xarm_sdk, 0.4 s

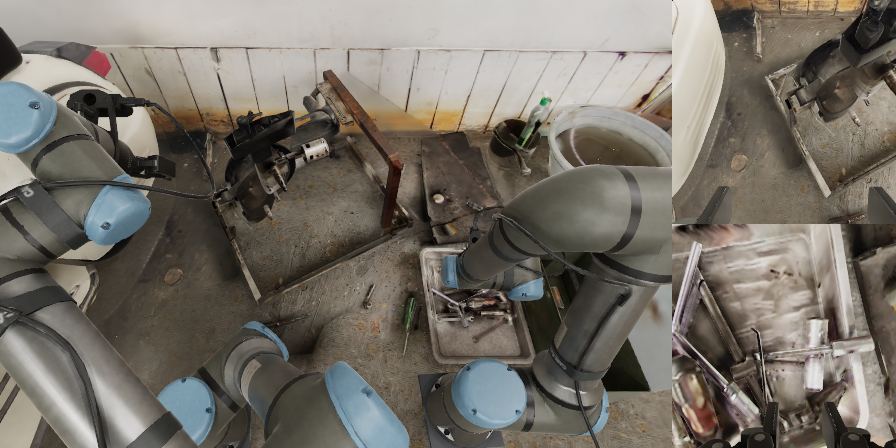R 403 -477 140, 25 -7 -97, 93 -27 26, 32. L 377 335 630, 51 1 -86, -3 -100 -3, 88. Camera -116 3 1162, 56 -3 -83, -6 -100 -1
right.set_servo_cartesian([403.0, -477.4, 139.5, 165.1, 0.0, 73.9])
right.set_gripper_position(310)
left.set_servo_cartesian([376.8, 335.4, 629.8, -177.9, -30.4, -2.6])
left.set_gripper_position(850)

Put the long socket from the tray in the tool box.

right.set_servo_cartesian([455.9, -442.3, 76.7, 162.0, 0.0, 71.1])
right.set_gripper_position(316)
